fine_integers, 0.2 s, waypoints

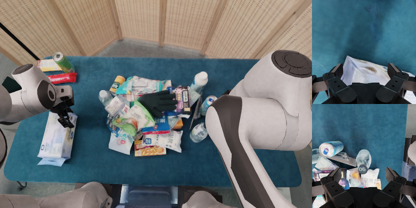R 326 -249 296, -2 -1 -100, -100 -3 2, 85. L 344 408 56, -26 -13 -96, -86 -41 29, 85. Camera 145 -25 862, 36 2 -93, 8 -100 0
32554,-24892,29591,22346,-21747,-43,8495,34408,40798,5556,24381,-15339,-2175,8496

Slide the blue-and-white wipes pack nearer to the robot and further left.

32553,-24893,29589,22345,-21747,-44,8495,33811,40258,8347,24188,-16251,-2170,8493
